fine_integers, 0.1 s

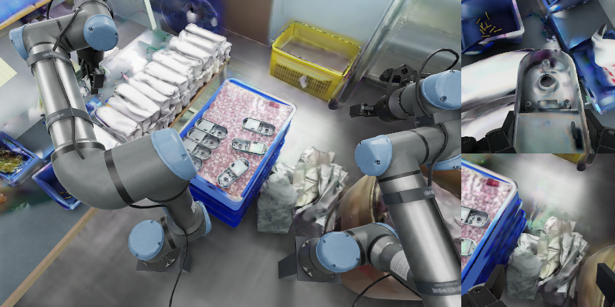R 377 -369 424, 48 0 -88, -2 -100 -1, 87. L 450 539 415, -22 38 -90, 77 64 7, 66. Camera -136 39 1046, 49 2 -87, 6 -100 1
37712,-36947,42361,-30418,305,-7835,8720,45024,53893,41511,-11484,-24958,-3586,6644

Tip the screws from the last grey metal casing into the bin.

37713,-36947,42366,-30417,304,-7837,8729,52787,44625,43956,-15060,-22315,-5116,3601
